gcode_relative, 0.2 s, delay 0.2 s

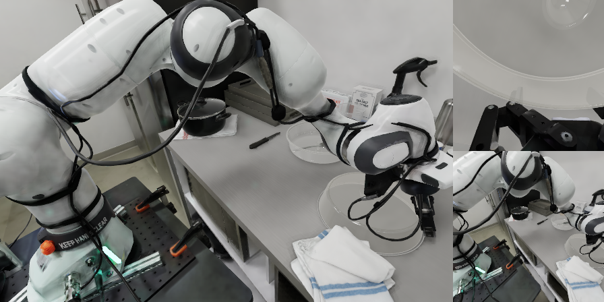R 608 -518 26, 11 -37 -92, 96 29 0, 84. Camera 35 -474 540, 53 65 -55, 72 -69 -12

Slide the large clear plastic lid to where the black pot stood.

G91 G1 X-14.1 Y44.1 Z0.4 A4.8 B1.4 C-1.2 S84.0
